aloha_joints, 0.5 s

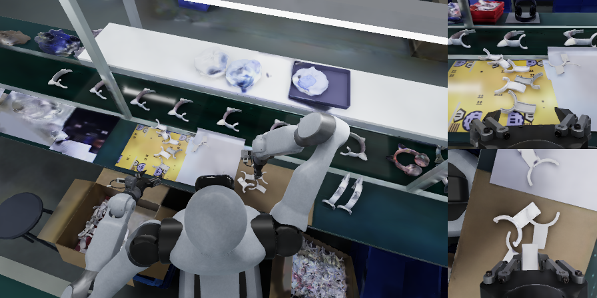R joints -111 -67 46 111 76 -23 -27, 384 -211 76, 0 0 -100, 100 -5 0, 26. L joints 105 -44 -56 -128 -48 35 4, 413 315 119, 78 -25 -58, -29 -96 2, 90. Camera -168 -9 1271, 52 -3 -85, -5 -100 0
[1.826, -0.769, -0.981, -2.235, -0.840, 0.617, 0.067, 1.00, -1.932, -1.175, 0.801, 1.942, 1.324, -0.410, -0.479, 0.29]

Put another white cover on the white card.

[1.826, -0.769, -0.981, -2.235, -0.840, 0.617, 0.067, 1.00, -2.027, -1.335, 0.933, 1.764, 1.354, -0.422, -0.574, 0.17]
